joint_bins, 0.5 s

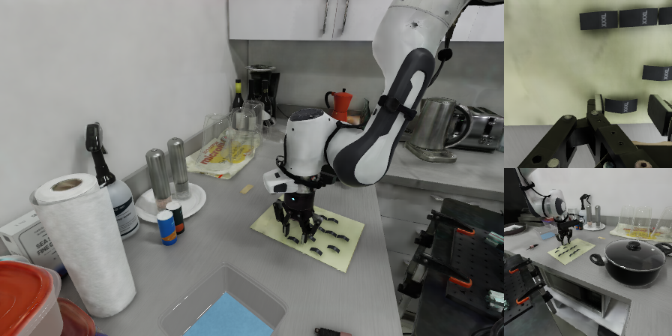R joints -3 35 19 -128 -35 157 -48, 482 180 18, -1 -2 -100, -100 -7 1, 48. Camera 259 645 495, 56 -69 -47, -77 -63 1

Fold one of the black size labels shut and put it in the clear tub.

128 128 128 128 128 128 128 140
